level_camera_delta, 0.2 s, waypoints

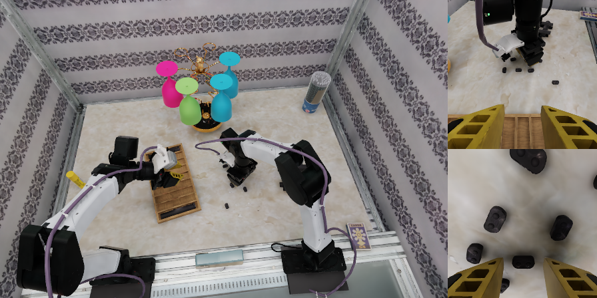R 64 920 440, 1 100 -1, 67 0 75, 36. L -149 760 388, 83 51 25, 30 -1 -96, 33. Camera 933, 0 85 53, 100 0 0

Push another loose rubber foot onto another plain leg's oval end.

R500499501500500500476 L500500501500498501501
